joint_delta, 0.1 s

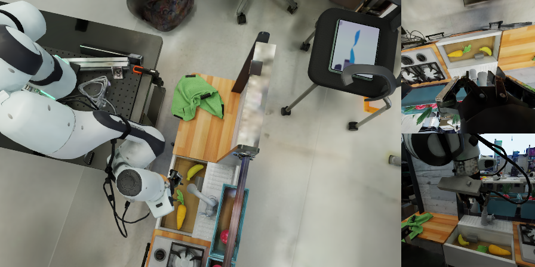R joints -44 37 15 -121 2 172 -28, 561 -284 176, 29 0 -96, 10 99 3, 55. Camera 643 -250 1227, -5 19 -98, 96 26 0

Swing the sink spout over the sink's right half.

R549491483490516522556499
